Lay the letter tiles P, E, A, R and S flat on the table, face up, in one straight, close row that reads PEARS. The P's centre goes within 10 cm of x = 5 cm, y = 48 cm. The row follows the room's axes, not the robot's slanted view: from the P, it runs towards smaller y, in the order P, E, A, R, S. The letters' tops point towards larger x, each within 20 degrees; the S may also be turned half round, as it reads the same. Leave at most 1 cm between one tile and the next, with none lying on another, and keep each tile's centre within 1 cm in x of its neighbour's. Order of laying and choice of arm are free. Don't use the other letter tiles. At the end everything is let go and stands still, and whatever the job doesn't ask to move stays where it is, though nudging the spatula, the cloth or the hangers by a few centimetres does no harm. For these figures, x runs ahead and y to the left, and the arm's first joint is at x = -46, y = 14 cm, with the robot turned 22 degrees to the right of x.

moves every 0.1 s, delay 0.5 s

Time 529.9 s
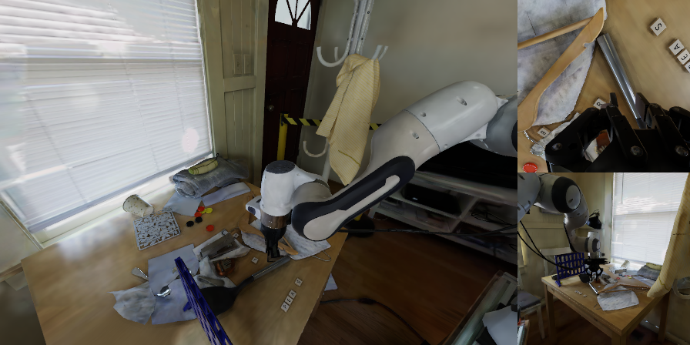C531 R511645356498600500504500400031e616523334

R493515501500508498500
R495512501501505498500
R496512501500504497500
R498513500500503497500
R497512500500503497500
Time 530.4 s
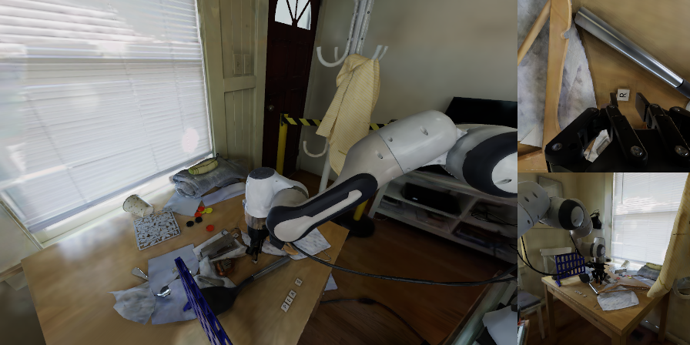C531 R502656362498600499456498410031e607537334

R497508501
R497503502
R498499503
R499497503
R501497502
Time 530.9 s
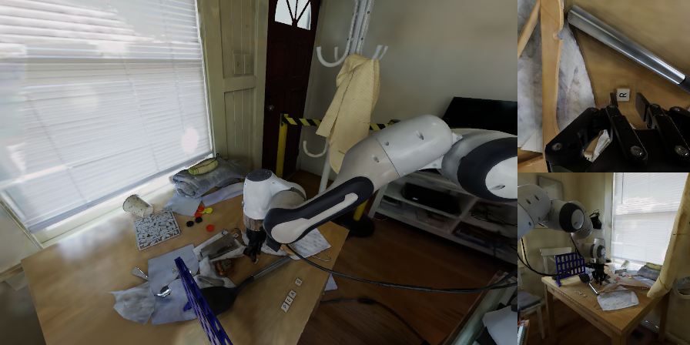C531 R501657362499600499453499412031e605539334

R502498501
R502499500
R502500500
R502500500
R502499500
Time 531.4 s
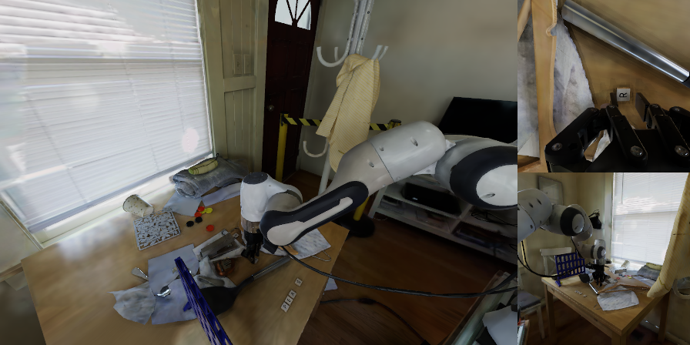C531 R500659362501600499451499413031e604542334

R502499500
R502499500
R502499499
R502499499
R502499499
R503504499
R504509498
R505511498
R504513499
R501510500
R498507501
R496505502
R496504502
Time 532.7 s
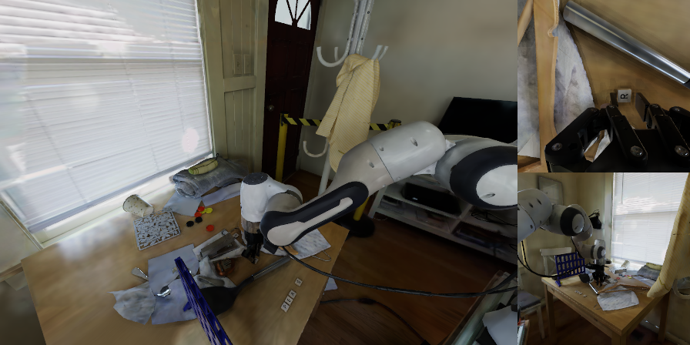C531 R501660362502600499452500413031e604542334

R497504502
R498503501
R499502500
hold
hold
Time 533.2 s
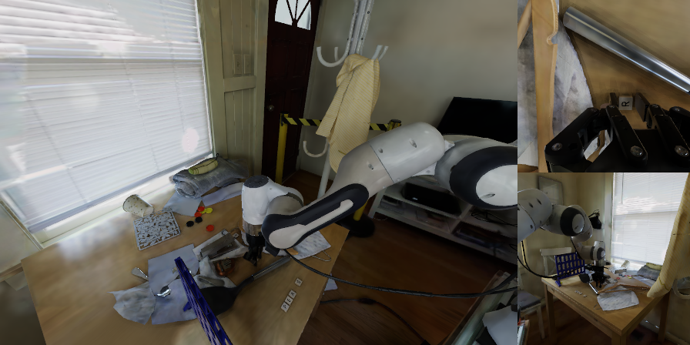C531 R502662362502600499452500412031e604542334

hold
R500500500500500500470
R500500500500500500470
R500500500500500500472
R500501499500500500482
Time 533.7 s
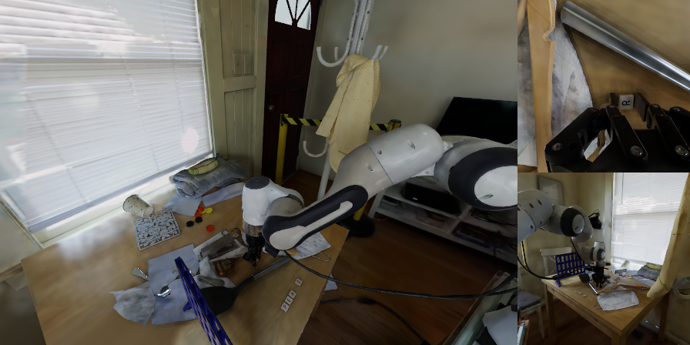C531 R501663362501600499451500413031e604543334

R500500499500500500483
R500500499500500500483
R500500499500500500483
hold
hold
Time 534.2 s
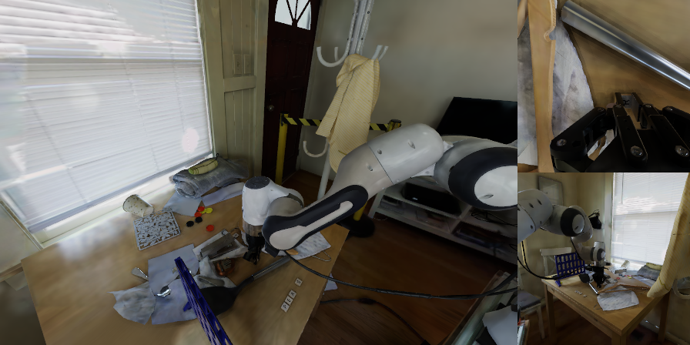C531 R501662362501600500451500413017e604542334

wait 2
R500486499
R500472499
R512464491500492500490
R524459484500486500490
R549465469500470499490
R568472459500458499490
R584480452499449499490
R592484449500443499490
R584492457500441499490
R573499466501439500490
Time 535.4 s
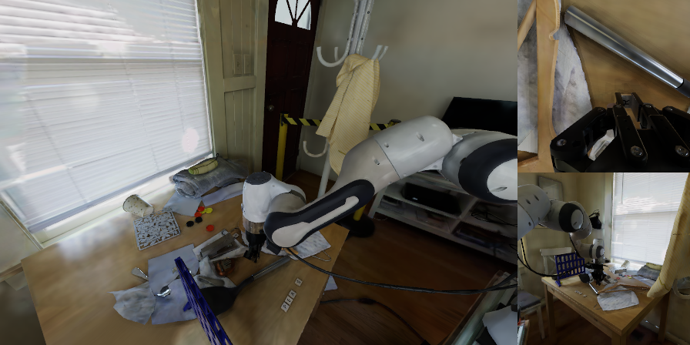C531 R502657360499600500458500409017e606537333

R549505482501441500490
R529509494500442501490
R513507502500453501490
R503505505500462501490
R497502505500476501490
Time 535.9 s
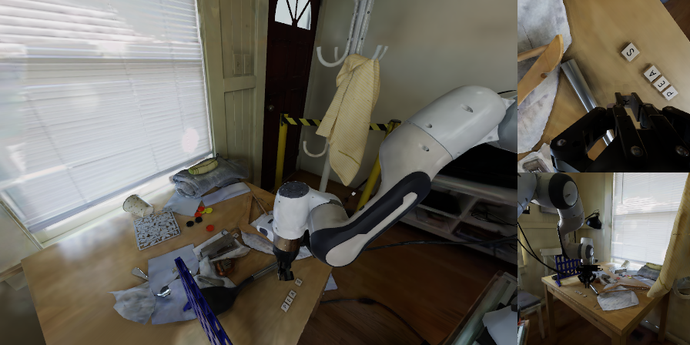C531 R528655340501600499528499404017e618518333

R495500503499486501490
R494498503499492501490
R494497504499495501490
R493496505499497501490
R494496505499497501490
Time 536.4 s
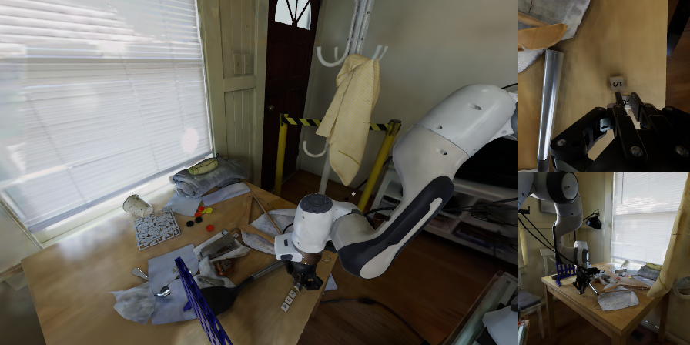C531 R536659338502600501573499431017e622515334

R494497505
R495498504
R496499502
R497500500
R499501499
